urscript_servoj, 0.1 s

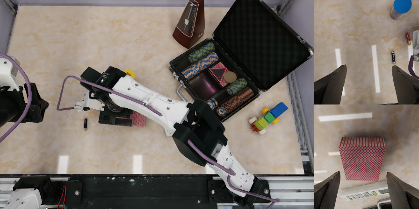R joints 56 135 118 -70 -1 -29, 256 55 48, 0 6 -100, 100 -9 0, 72. L joints 1 50 56 -49 5 5, 242 302 216, 73 -6 -68, -9 -100 0, 69. Camera 45 -30 779, 31 -1 -95, -1 -100 1
servoj([0.9805, 2.3577, 2.0530, -1.2273, -0.0149, -0.5104]) # right
rq_move(59) # right
servoj([0.0203, 0.8691, 0.9732, -0.8590, 0.0855, 0.0792]) # left
rq_move(67) # left

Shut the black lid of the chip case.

servoj([0.9495, 2.2860, 2.2499, -1.4596, -0.0017, -0.5004]) # right
rq_move(0) # right
rq_move(66) # left
